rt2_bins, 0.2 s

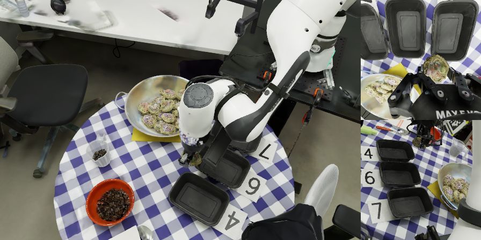R 634 -236 156, -6 -4 -100, 100 -7 -5, 56. Camera 1042 -60 958, -53 -28 -80, -47 88 0

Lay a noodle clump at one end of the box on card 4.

0 140 145 126 127 130 128 204
